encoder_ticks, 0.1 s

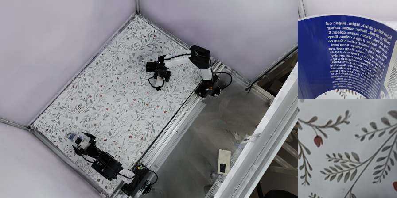R joints 31 109 69 -55 0 -80, 267 -238 20, -7 -4 -100, 93 35 -8, 59. L joints 4 111 23 75 1 0, 419 429 75, 97 6 -22, 6 -100 0, 97. Camera -31 298 1497, 18 -23 -95, -79 -62 0
2400,3290,2836,1420,2042,1134,59,2095,3315,2314,2898,2055,2046,97

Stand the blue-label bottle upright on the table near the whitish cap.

2398,3246,2930,1297,2043,1133,60,2093,3068,2229,2796,2040,2047,98
